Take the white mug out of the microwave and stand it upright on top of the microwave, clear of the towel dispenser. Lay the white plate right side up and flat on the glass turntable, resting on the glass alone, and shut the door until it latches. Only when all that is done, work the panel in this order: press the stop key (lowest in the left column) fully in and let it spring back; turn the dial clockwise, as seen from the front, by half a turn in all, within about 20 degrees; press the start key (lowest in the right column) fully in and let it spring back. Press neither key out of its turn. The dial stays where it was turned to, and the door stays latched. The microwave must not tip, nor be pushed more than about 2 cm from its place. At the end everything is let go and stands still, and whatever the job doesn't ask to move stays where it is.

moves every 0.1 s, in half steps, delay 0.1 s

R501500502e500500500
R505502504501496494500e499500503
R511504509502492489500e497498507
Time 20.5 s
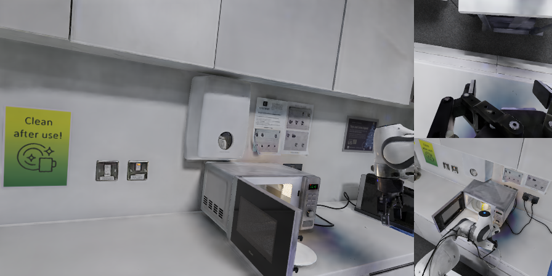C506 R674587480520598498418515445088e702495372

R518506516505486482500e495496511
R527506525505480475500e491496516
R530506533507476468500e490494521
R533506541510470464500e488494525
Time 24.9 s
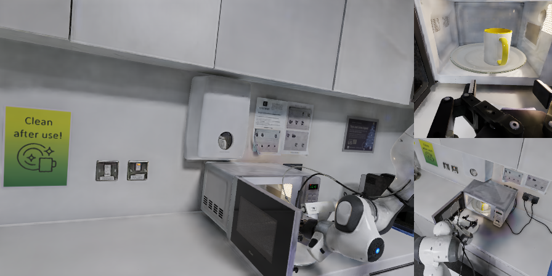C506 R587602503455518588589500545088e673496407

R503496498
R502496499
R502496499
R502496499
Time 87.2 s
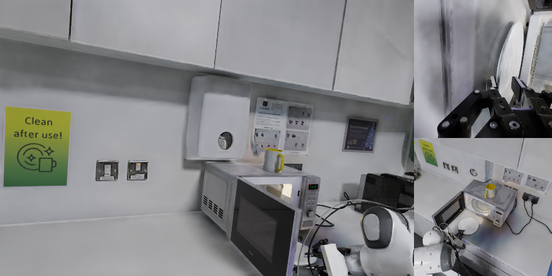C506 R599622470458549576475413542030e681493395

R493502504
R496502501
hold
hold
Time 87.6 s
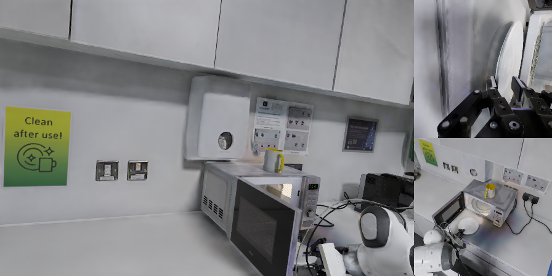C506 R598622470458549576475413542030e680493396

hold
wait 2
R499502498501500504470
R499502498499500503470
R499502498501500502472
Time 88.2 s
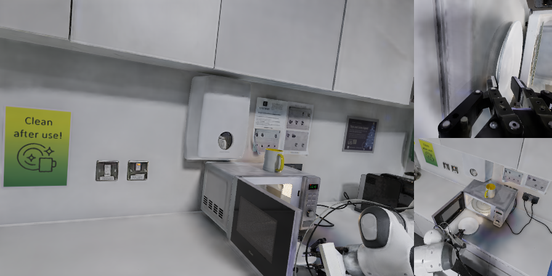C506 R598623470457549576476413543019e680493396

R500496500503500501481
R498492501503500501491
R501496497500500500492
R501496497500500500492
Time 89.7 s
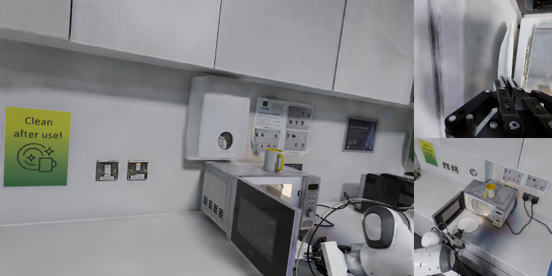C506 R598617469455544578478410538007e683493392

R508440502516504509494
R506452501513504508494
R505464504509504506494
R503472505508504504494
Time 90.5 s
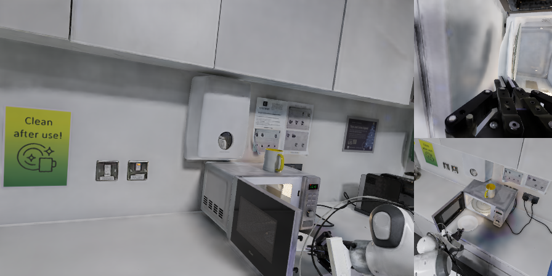C506 R598611469454537581482407533007e687492388

R502492503
R502496503
hold
hold
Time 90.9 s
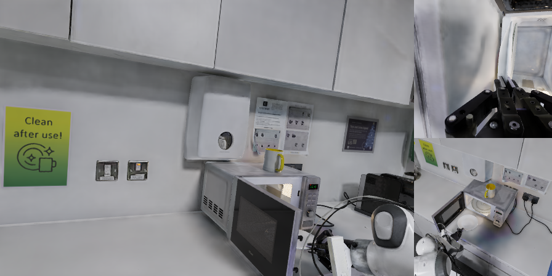C506 R599610469454535581483407531007e688492387

hold
hold
hold
hold
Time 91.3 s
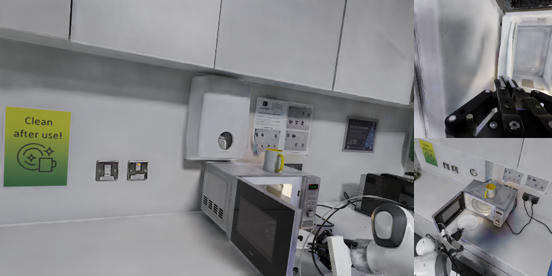C506 R599610469454535582483407531007e688492387

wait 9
R498482497498504501494
R497460495498508501494
R489432502500512500494
R483408507501514502494
R471414532501510502494
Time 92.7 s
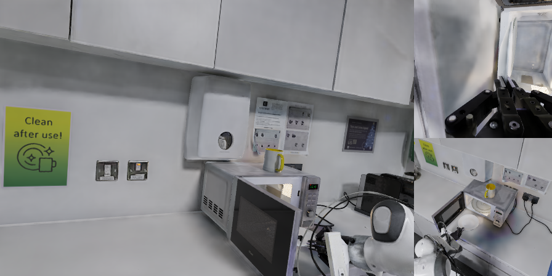C506 R598604470461537584484407533007e690493385

R463430552501506502494
R472460548
R473486564
R467502576
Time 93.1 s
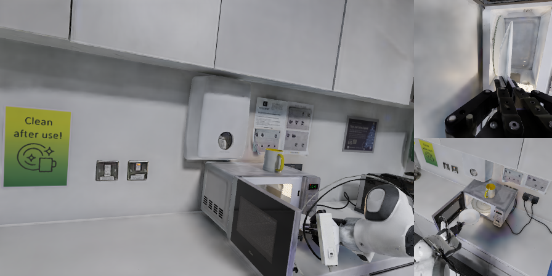C506 R595595475462534586487406531007e692493384

R469510562
R460514573
R455518579
R460514566
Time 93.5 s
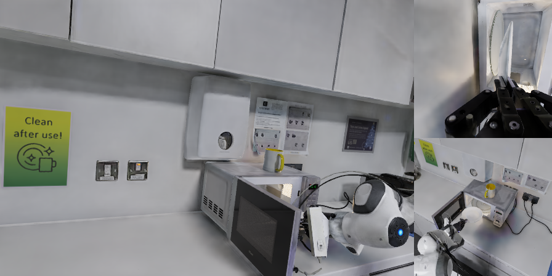C506 R591595485464535587487406532007e687493390

R457518572
R453518580
R461516563
R457518572496496501494
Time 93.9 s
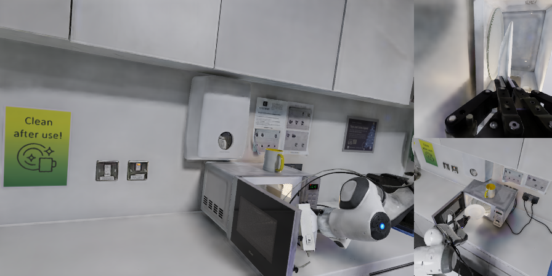C506 R587596494465535587486406532007e681493397

R454520578496496501494
R461516563496494501494
R457518572497494499494
R455518579497494499494
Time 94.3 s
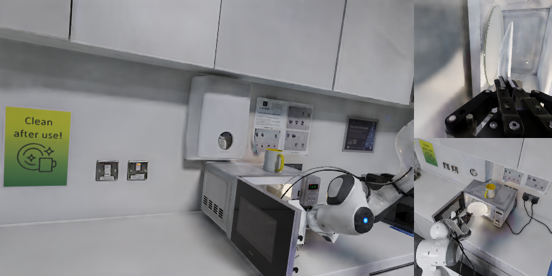C506 R583597503465535587487406533007e676495404

R462516565497494499494
R459518571497494499494
R456520578497494499494
R463518564497494499494
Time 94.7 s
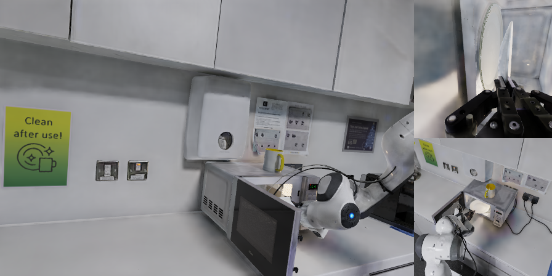C506 R578598513465535587487406533007e671498412

R461520570497494499494
R459522574496492498494
R464518558497492499494
R467520559497494499494
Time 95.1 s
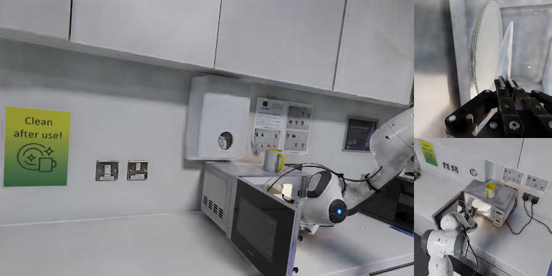C506 R574599523464536586487407533007e667501418

R468522556497494499494
R473520542497494499494
R475524538497494499494
R478528535497494499494
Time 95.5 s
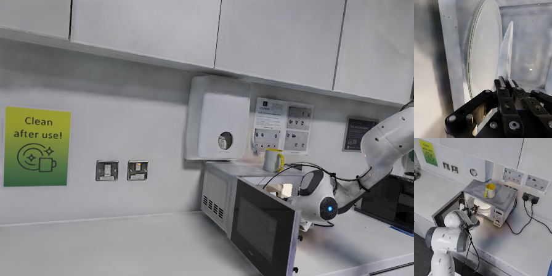C506 R571601529464536586487407533007e664504423

R484526526497494499494
R486530519496494498494
R490532514496494498494
R491532511497494499494
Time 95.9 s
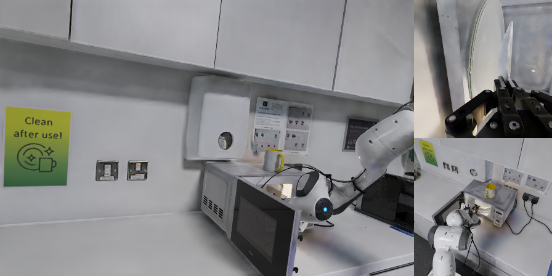C506 R570603531464537586486407534007e662506426

R492526510499494498494
R494524509
R496524508
R496524508
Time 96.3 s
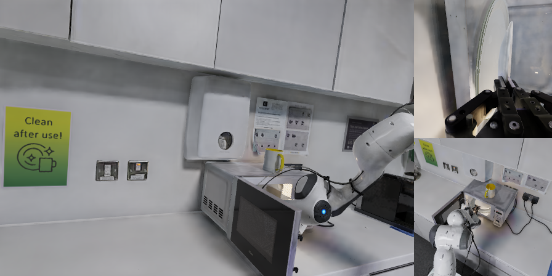C506 R569606531464538585485407534007e661507427

R496526508
R496520508
R497514509
R496510508
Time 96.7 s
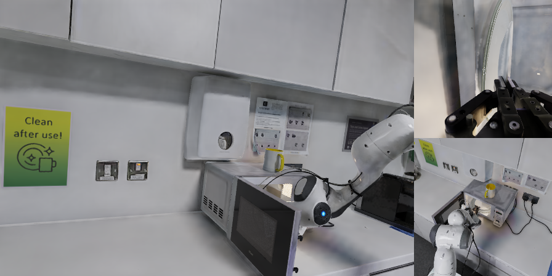C506 R569608531464538585484408534007e660508428

R497510507
R497510507
R497510507
R497510507
R498510504
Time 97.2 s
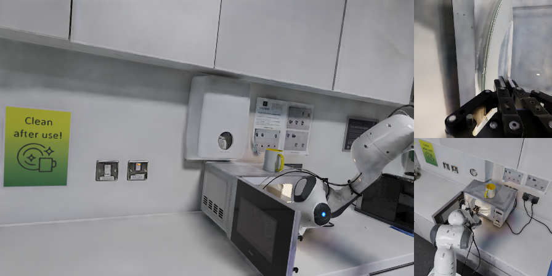C506 R569608532463537585484407534007e660508428

R497508499
R498506497
R499506496
R499506496
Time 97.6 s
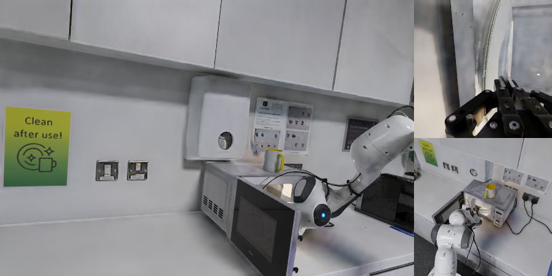C506 R569609533463537585485407534007e660509429

R499506496
R499506496
R499506496
R501504497
R501504497
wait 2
R502502499497500499514
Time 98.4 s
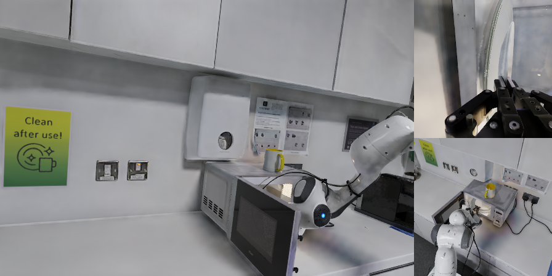C506 R569609533462537585485407534007e660509429

R502500499497500499511
R502500499497500499510
hold
R503496501
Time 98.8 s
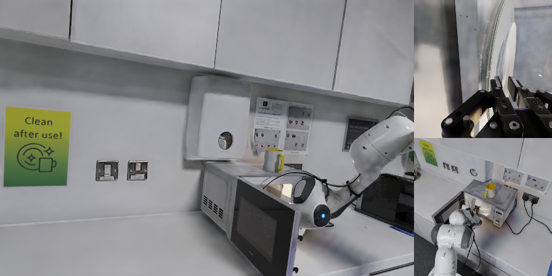C506 R568610532462538585485407535017e660509430

R503496501
R503496501
R503496501
R503496501
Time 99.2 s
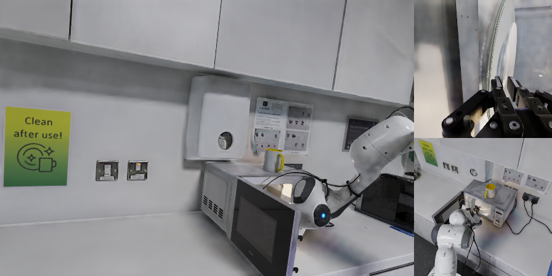C506 R568610532462538584485408535017e660509430

R503494501
R503494501
R503496501
R508488490
R513482477
R519476463
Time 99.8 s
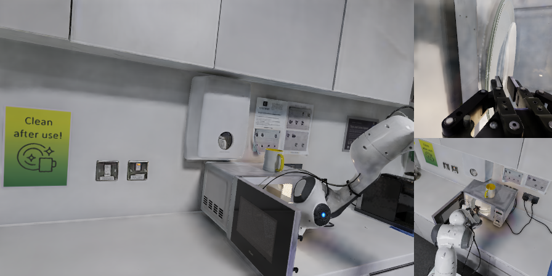C506 R569609532462538584485408535017e660508429

R525474452
R528474442502500499483
R531474438503500498483
R538474424504502499486
